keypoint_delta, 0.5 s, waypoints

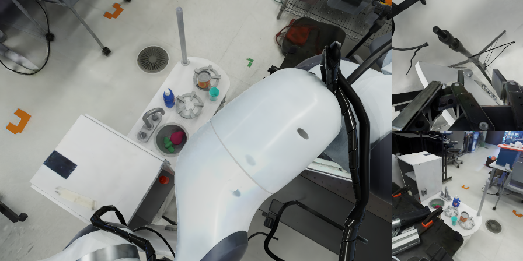R -67 636 -186, 49 85 -19, -74 30 -60, 40. Camera 1060, 0 96 28, 100 0 0

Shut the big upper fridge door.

R494504502494505501498504511
